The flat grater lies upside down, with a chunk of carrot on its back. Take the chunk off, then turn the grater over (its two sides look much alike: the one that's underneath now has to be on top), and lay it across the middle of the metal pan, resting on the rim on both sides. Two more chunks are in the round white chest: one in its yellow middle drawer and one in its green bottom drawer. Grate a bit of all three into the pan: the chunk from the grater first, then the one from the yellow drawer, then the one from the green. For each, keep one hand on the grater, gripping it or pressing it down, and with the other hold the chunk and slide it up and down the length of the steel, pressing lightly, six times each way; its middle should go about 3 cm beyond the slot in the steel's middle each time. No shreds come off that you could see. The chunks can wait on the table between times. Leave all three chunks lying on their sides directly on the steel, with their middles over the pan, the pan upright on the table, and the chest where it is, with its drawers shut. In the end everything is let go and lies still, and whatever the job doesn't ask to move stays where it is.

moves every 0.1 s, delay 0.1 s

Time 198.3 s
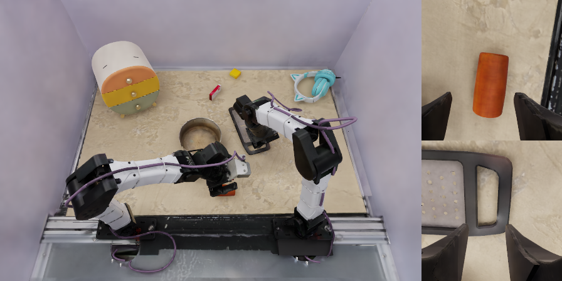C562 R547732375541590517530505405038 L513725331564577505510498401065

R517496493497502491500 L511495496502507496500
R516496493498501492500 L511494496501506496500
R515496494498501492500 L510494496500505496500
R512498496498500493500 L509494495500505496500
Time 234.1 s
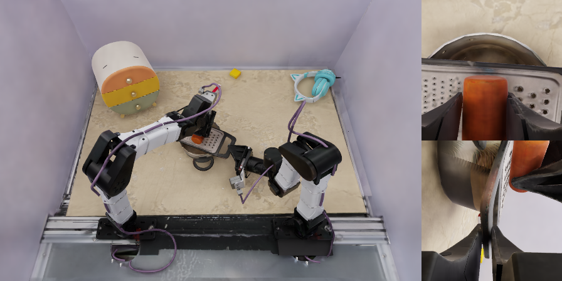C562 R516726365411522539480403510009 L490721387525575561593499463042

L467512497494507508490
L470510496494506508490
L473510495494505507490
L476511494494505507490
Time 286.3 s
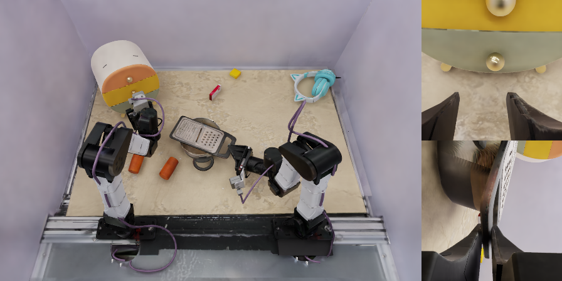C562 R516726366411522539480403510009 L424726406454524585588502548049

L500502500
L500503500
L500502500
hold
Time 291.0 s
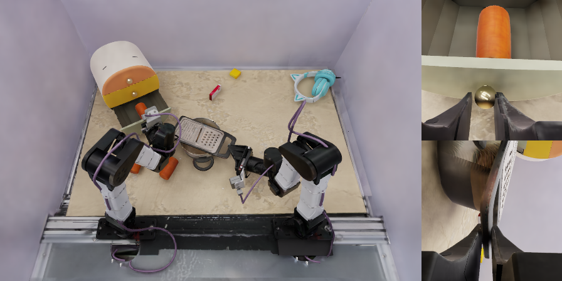C562 R516726366411522539480403510009 L436729392449523583585501552022

L504504487
L503503489
L501503493
L499503496
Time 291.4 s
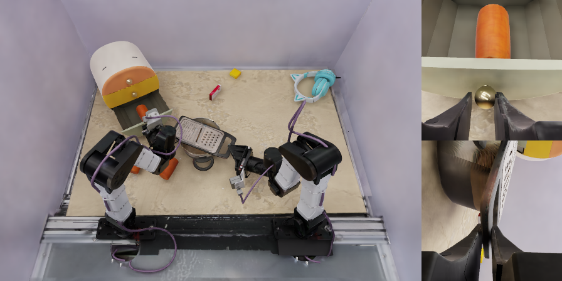C562 R516726366411522539480403510009 L437729389451524584586502551022

L498502498
L498502499
hold
hold
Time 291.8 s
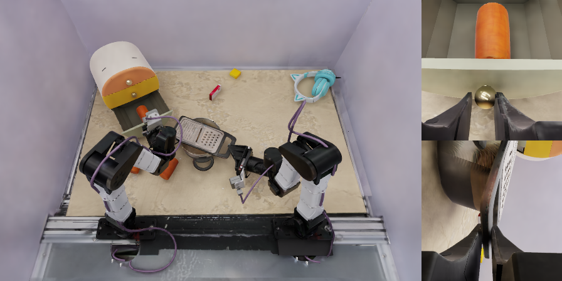C562 R516726366411522539480403510009 L437730388451525584587502550022

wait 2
L499500500500499501524
L499500500500500501524
L499500500500499501522
L499498501
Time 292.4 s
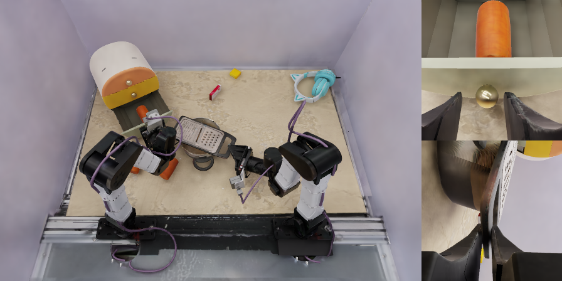C562 R516726366411522539480403510009 L437730388451525583587504550044

L500497502
L500497502
L500497502
L508493489
L515489476501499498500
L514467477494499494521
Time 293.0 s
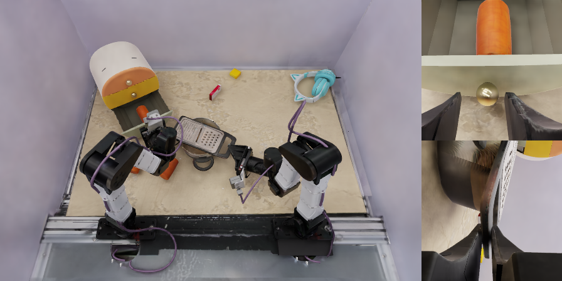C562 R516726366411522539480403510009 L438730387451525584587505549045

L507447483488498490521
L492437503482496487516
L486443516476497485500
L478477514470499490500
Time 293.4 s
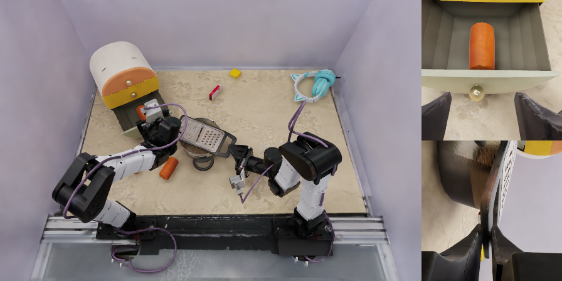C562 R516726366411522540480403510009 L442709387454532583587496549066

L479503507469502493500
L490520496474504496500
L498521492482504497500
L503512493490503497500
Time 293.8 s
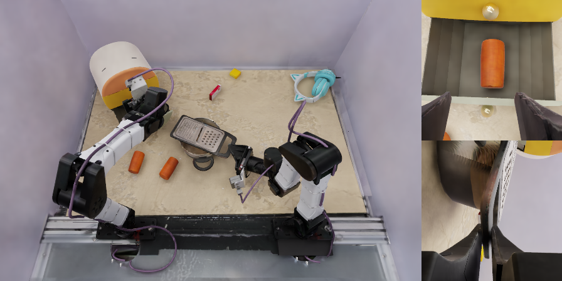C562 R516726366411522540480403510009 L435704392455552573586501551066

L503503498496501497500
L502499501499500497500
L502497503
L502496504
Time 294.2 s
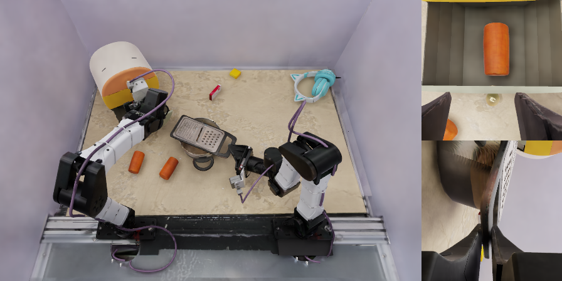C562 R516726366411522540480403510009 L436707390458557570587504549066

L501496503
L501498502
hold
hold
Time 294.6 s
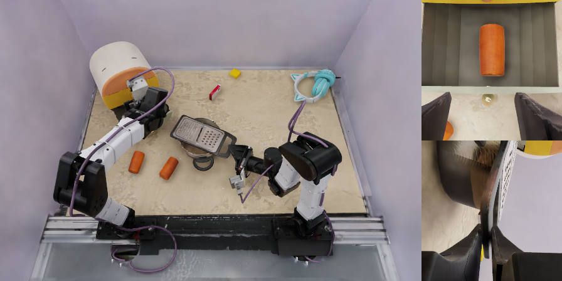C562 R516726366411522540480403510009 L437706391459558571587502549066

hold
L497506513495499505500
L494513526491498509500
L493514526491498509500
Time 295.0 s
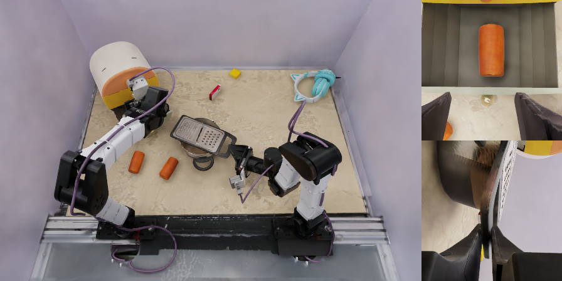C562 R516726366411522540480403510009 L437706393458558570587503550066

L487521524489498511500
L483521521489498512500
L483518525490498513500
L480525521492498511500
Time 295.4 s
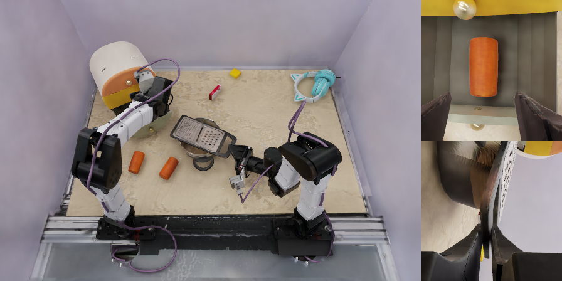C562 R516726366411522540480403510009 L436714403453563563585513550066

L478527512495499509500
L479521507498499507500
L482517508501500505500
L485518506500501505500
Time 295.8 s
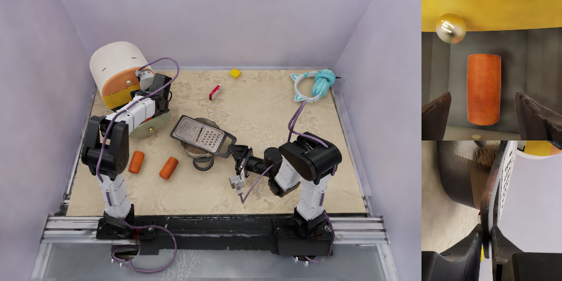C562 R516726366411522540480403510009 L431721408449564558584520551066

L487522503499501504500
L489521501499501504500
L490518499499501503500
L492516499499501503500
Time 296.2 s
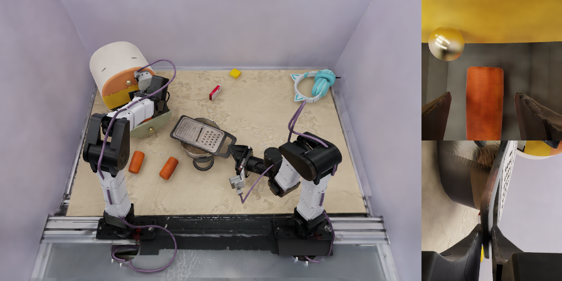C562 R516726366411522540480403510009 L428725410448562559583521551066

L493515500499501503500
L493516499498501503500
L492517497498501502500
L492516497498501502500
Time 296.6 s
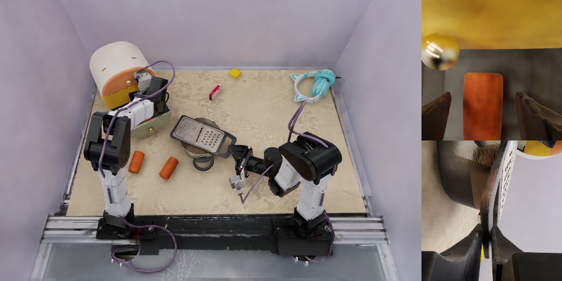C562 R516726366411522540480403510009 L427727412448562559583521552066

L494513496498501502500
L496511496498502502500
L498510494498502502500
L498509494498502502500
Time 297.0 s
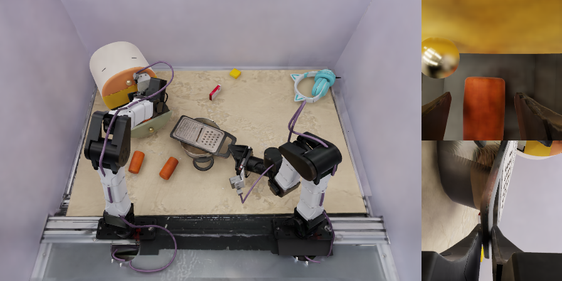C562 R516726366411522540480403510009 L426729412447561559583521552066

L497509493497502502500
L498509494497502502500
L498507495498501502500
L498504497
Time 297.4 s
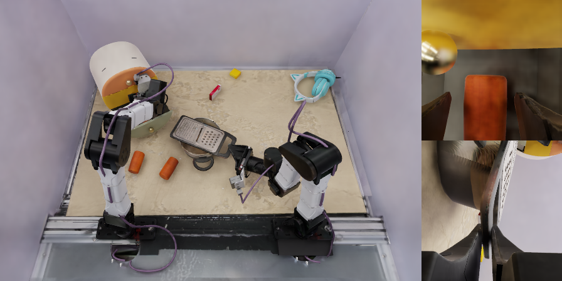C562 R516726366411522540480403510009 L426730411447562559583522551066

L499501499
hold
hold
hold
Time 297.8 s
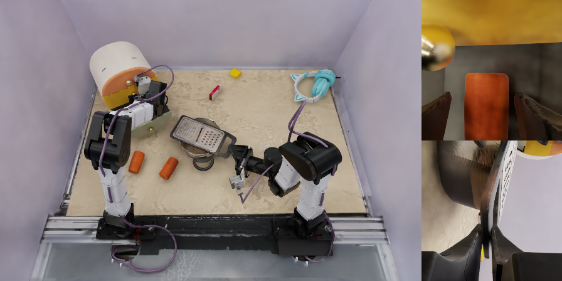C562 R516726366411522540480403510009 L426731411448562559583523550066

L499499500500500500460
L499499500500500500460
L499499500500500500460
L499499500500500500460
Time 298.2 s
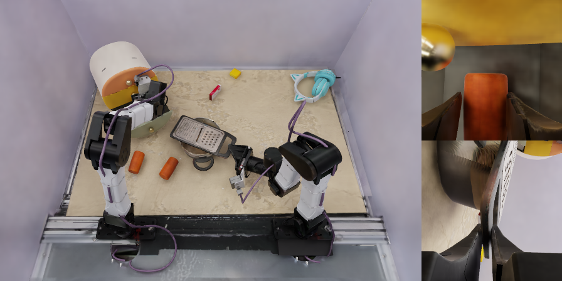C562 R516726366411522540480403510009 L426731411448562559583523550044

L499499500500500500460
L499499500500500500460
L506485502
L513470505
L520448507
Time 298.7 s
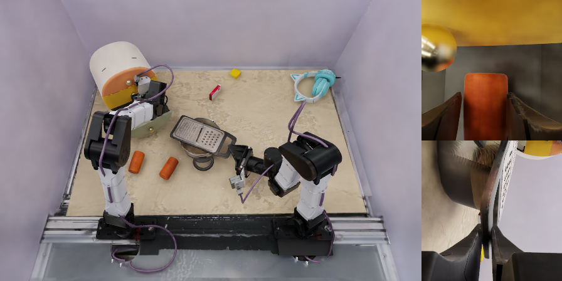C562 R516726366411522540480403510009 L425731411447562558583524550044

L525428512
L528426492
L526433469
L531451447499504500490
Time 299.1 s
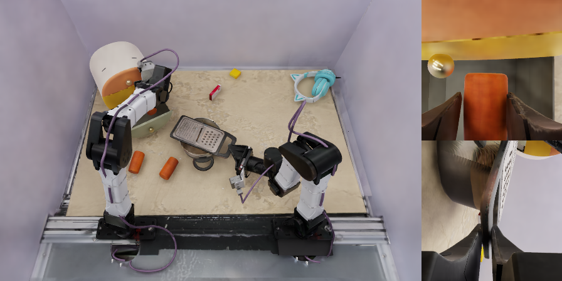C562 R516726366411522540480403510009 L433715414450562560585523548044

L538459444500510498490
L550474451501521495490
L560488460501529493490
L568497469501535490490
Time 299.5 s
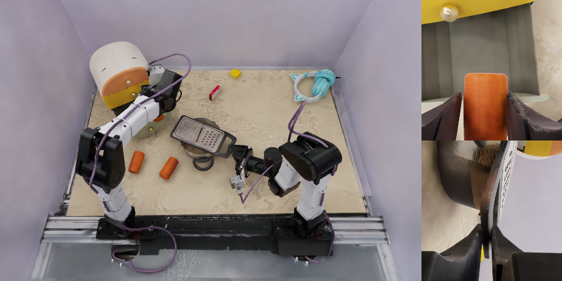C562 R516726366411522540480403510009 L445705399459564565591521536044

L576498477502539489490
L581494480504541487490
L584490481505543486490
L583489481505543485490
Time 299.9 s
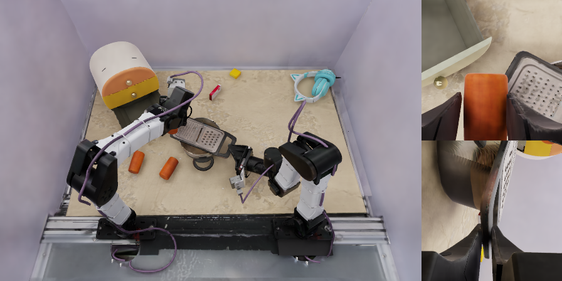C562 R516726366411522540480403510009 L464709390489568572599515501044

L583490481505542484490
L563499487505532487490
L544507492504522490490
L526504498504512492490
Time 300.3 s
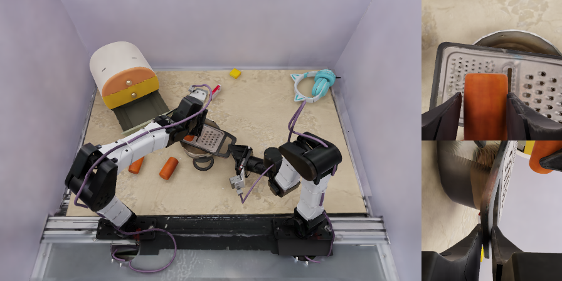C562 R516726366411522540480403510009 L483712384520568570594505467044

L519497502504507493490
L516492504504505494490
L514492503504504495490
L512493501503504496490
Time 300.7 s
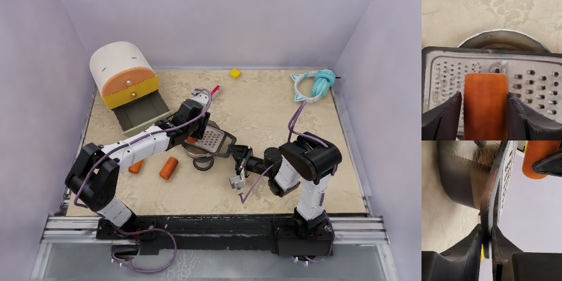C562 R516726366411522540480403510009 L485714384526566570593503463044

L511495501502503497490
L510495500502503497490
L508496500501502498490
L505497500
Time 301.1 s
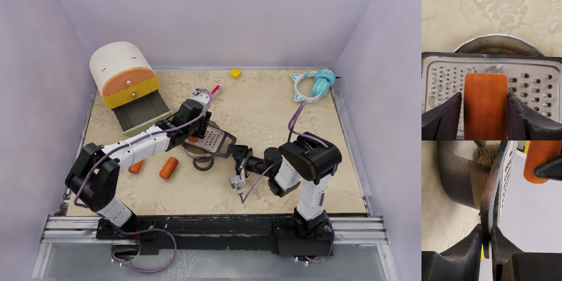C562 R516726366411522540480403510009 L487713384529564571592502461044

L502498500
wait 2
L501508501
L502520502
L502525503
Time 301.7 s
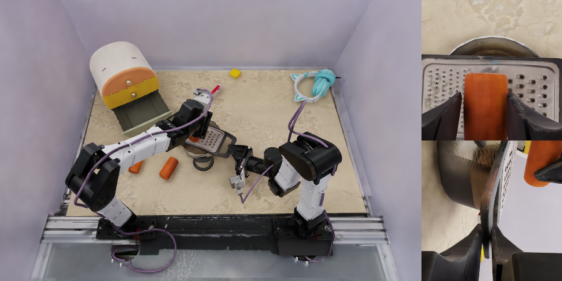C562 R516726366411522540480403510009 L488713385530564571592501460044

L500529501499501500490
L495526494496501503490
L489527487493501506490
L474528493492504509490
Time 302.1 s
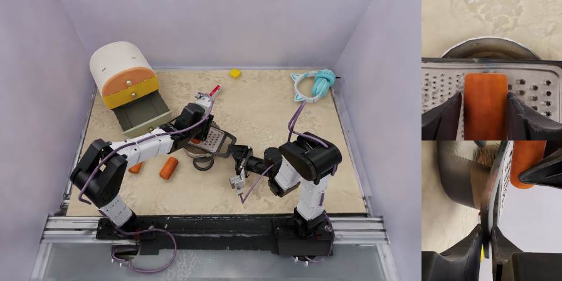C562 R516726366411522540480403510009 L489718385531563571591501459044

L461528500493508511490
L450528505494512513490
L449528504494510513490
L473530488492503511490
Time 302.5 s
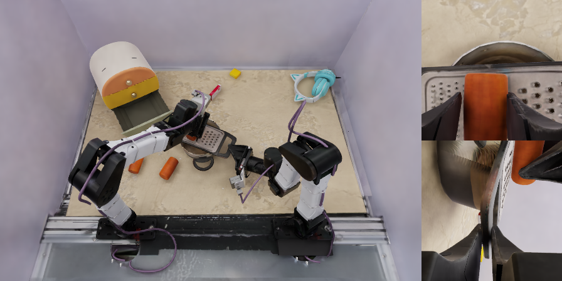C562 R516726366411522540480403510009 L484718390536562570588503452044

L500531472489497507490
L518532462487491504490
L518532462487490502490
L520533463485486500490
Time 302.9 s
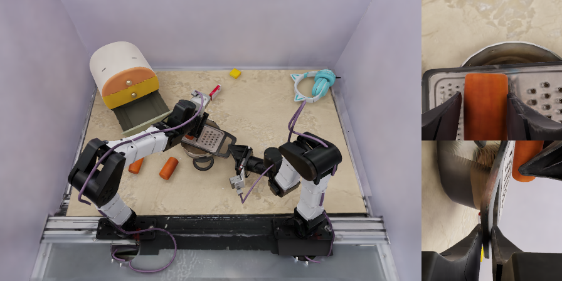C562 R516726366411522540480403510009 L486718388534561572588506453044

L519533464484483500490
L524534462484482499490
L519534463484485500490
L491532477486493505490
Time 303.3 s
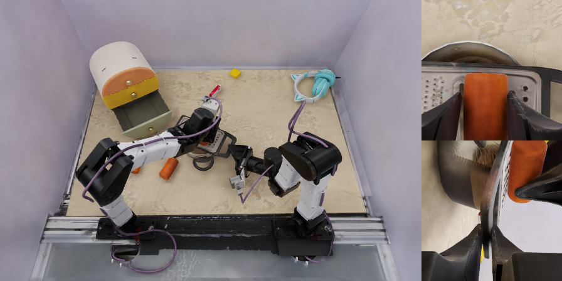C562 R516726366411522540480403510009 L497718383530560574593499462044

L464530491487500509490
L447529501489507513490
L446529500489508514490
L441527502492510516490
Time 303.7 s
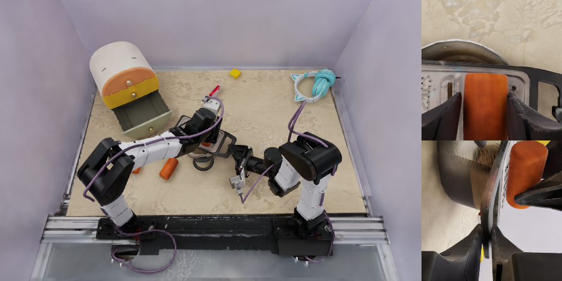C562 R516726366411522540480403510009 L496719384533560573592495462044

L443529501493513517490
L441527502493515518490
L447526500493512516490
L474528485491504512490
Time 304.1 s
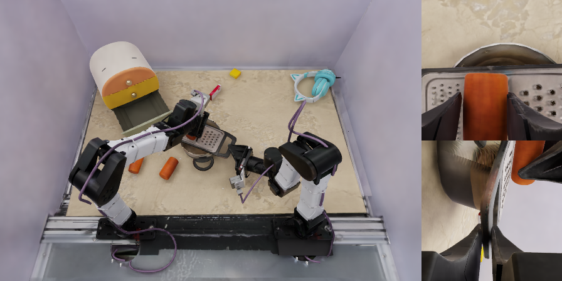C562 R516726366411522540480403510009 L484719390536561570588502453044

L501529470489497507490
L518529461488491504490
L518528461487490503490
L519530463486486501490
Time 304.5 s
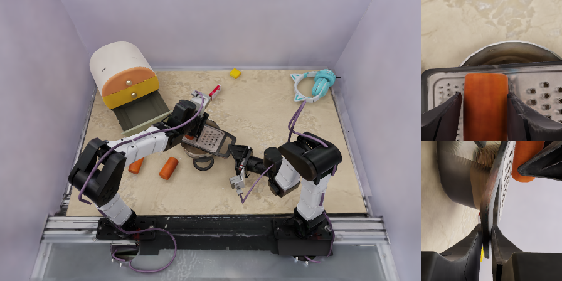C562 R516726366411522540480403510009 L486719388534561571588506453044

L518529465485483500490
L524527463485482498490
L519529465485485499490
L492528480487493504490
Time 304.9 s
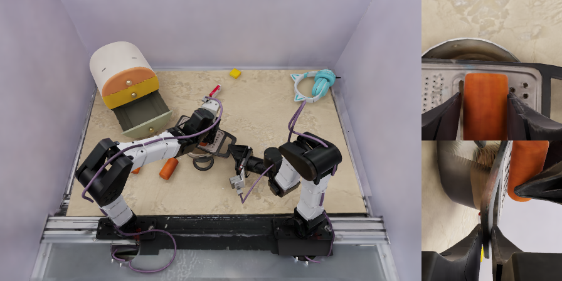C562 R516726366411522540480403510009 L497719382530561573593500462044

L465530495489500508490
L449529504490506512490
L448530504491507513490
L443529504493509516490
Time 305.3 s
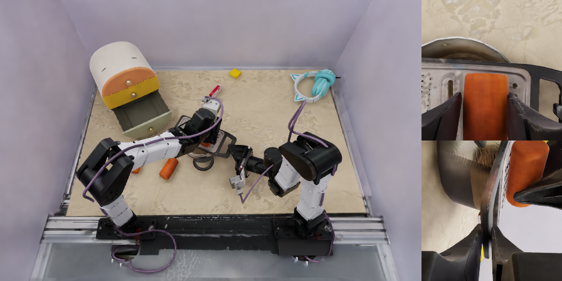C562 R516726366411522540480403510009 L496719383533561572592495462044

L444530502493512517490
L439530504494514518490
L444529501493512517490
L472528485491505513490
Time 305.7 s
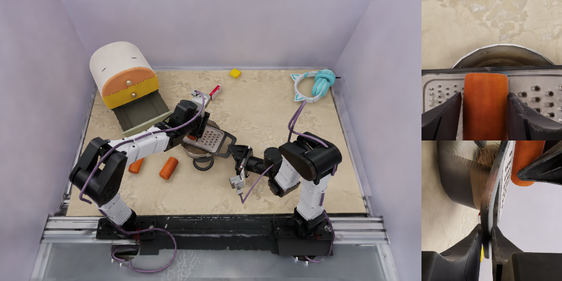C562 R516726366411522540480403510009 L485719390536561571588502453044

L499527469488498508490
L517528460487491505490
L518529460486490503490
L520529461485486500490
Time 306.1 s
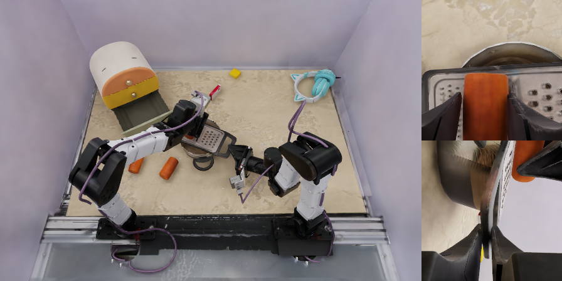C562 R516726366411522540480403510009 L486719389534561572588507453044

L519528464485483499490
L524530463484482499490
L519531465485485500490
L492533480487492504490
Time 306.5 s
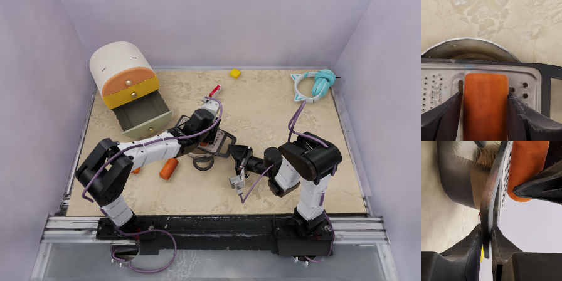C562 R516726366411522540480403510009 L497719382530561574593500462044

L464532494488500508490
L448531503490506512490
L447531502490508513490
L442529502492510516490
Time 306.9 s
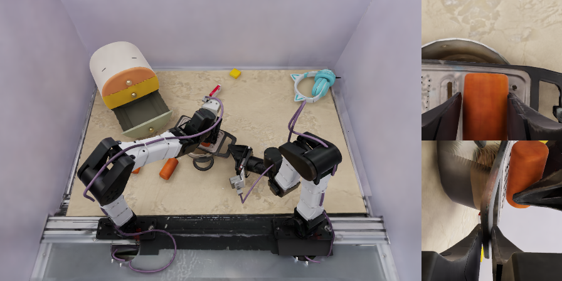C562 R516726366411522540480403510009 L496719384533560572592495462044

L443531501493513518490
L439532503493514518490
L445530500493512517490
L472532485490504513490
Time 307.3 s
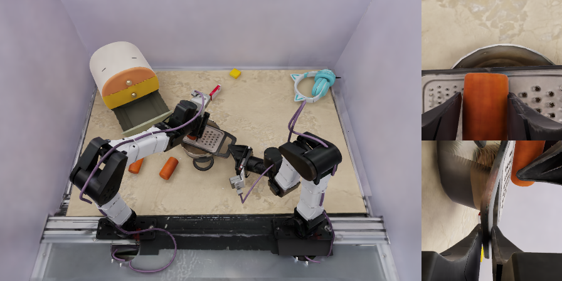C562 R516726366411522540480403510009 L485719390537560571588502453044

L499530469488497509490
L516531459487491505490
L517533460486490503490
L518532461485486501490
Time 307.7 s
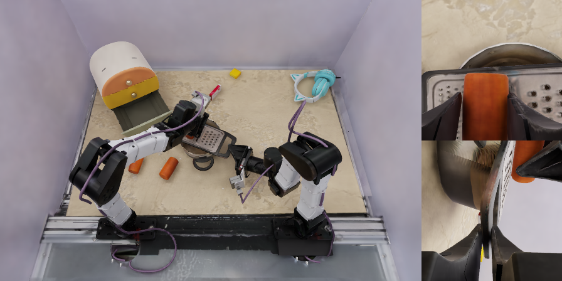C562 R516726366411522540480403510009 L486719389534560572588506453044

L518531464484483500490
L524531461483482499490
L519529463484485500490
L491529477486493504490
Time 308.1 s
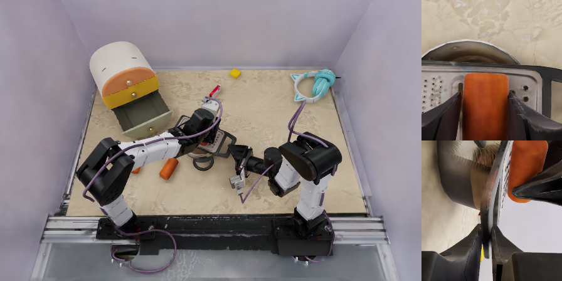C562 R516726366411522540480403510009 L498719383530560574593499462044

L463528493488500509490
L447529503490506512490
L446528502491507514490
L443530503493510516490
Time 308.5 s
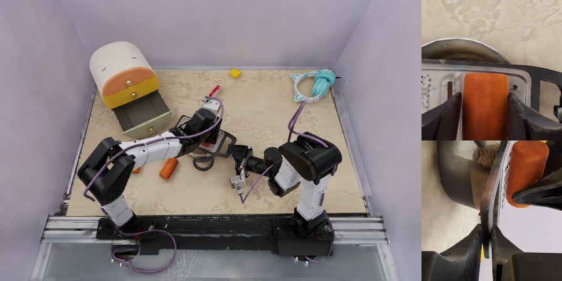C562 R516726366411522540480403510009 L496719384533561572592495462044

L444527501493513517490
L440529504493515517490
L445526501493512516490
L473528485491504512490
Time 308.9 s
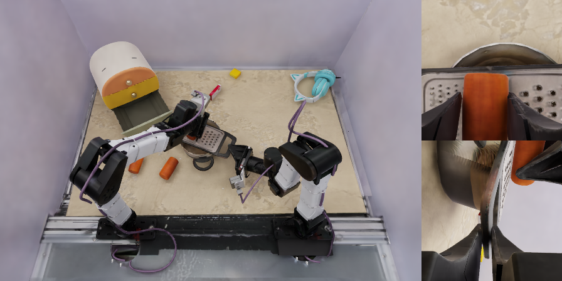C562 R516726366411522540480403510009 L484719390536561571588502453044

L502526469489498508490
L519525459488491504490
L518525460487490502490
L518523463486486500490
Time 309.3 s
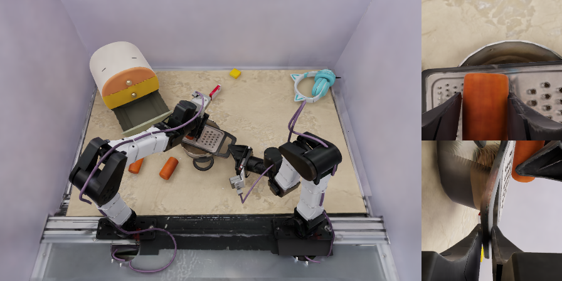C562 R516726366411522540480403510009 L486720388534561571588506452044

L517523466486483499490
L524523464485481499490
L520524468486484500490
L493526483488492504490
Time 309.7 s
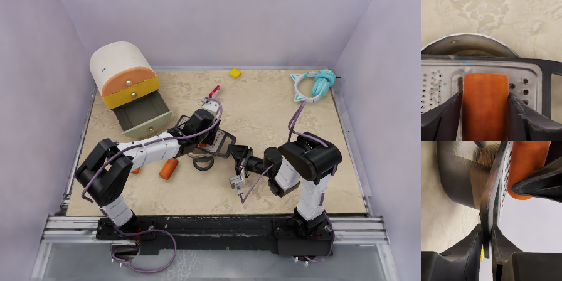C562 R516726366411522540480403510009 L497720381530562572592500462044

L465527499491499507490
L449526507492506510490
L447527506493506512490
L443526505494510515490
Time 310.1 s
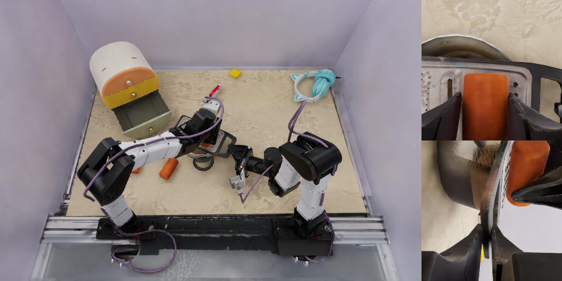C562 R516726366411522540480403510009 L496720383533562571592495462044

L446527503494513516490
L441526505495515517490
L446525502494512516490
L475527486492505511490
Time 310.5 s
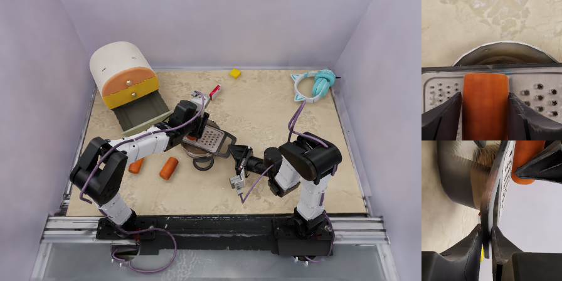C562 R516726366411522540480403510009 L484720390536562570588503453044

L502526471490497507490
L519527461488491504490
L519527462487490502490
L519528464486486500490
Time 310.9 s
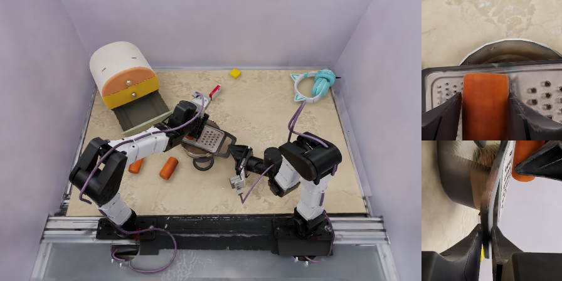C562 R516726366411522540480403510009 L486720388534562571588507452044

L518527467486483499490
L525526464485481498490
L521526465485484499490
L493525480487492504490
